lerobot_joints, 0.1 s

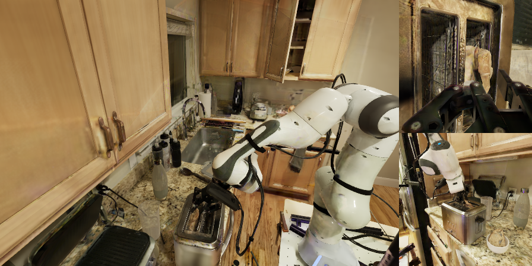R joints 12 -9 12 -151 85 171 12, 484 163 212, 48 37 -80, 79 22 58, 27. Camera 225 684 848, 38 -82 -43, -91 -42 0
{"j1.pos": 12.1, "j2.pos": -9.4, "j3.pos": 11.9, "j4.pos": -150.7, "j5.pos": 85.4, "j6.pos": 170.9, "j7.pos": 12.4, "grip.pos": 31}

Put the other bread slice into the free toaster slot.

{"j1.pos": 10.0, "j2.pos": -18.2, "j3.pos": 11.6, "j4.pos": -155.9, "j5.pos": 71.7, "j6.pos": 166.7, "j7.pos": 25.2, "grip.pos": 31}
